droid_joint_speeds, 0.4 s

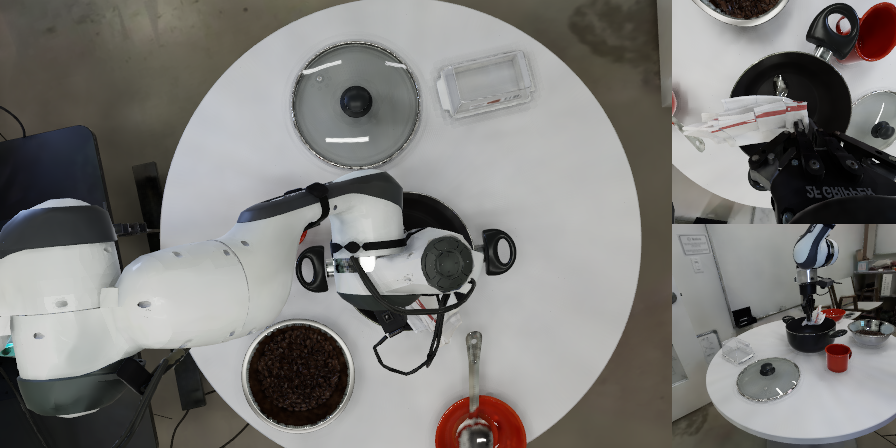R joints -11 45 5 -92 0 133 -24, 673 -66 140, -6 8 -100, -28 96 9, 10. Camera 547 -76 1386, 2 7 -100, 98 -22 1

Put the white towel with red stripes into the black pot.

[-0.05, 0.19, 0.09, 0.04, 0.09, 0.07, -0.07, 1.00]
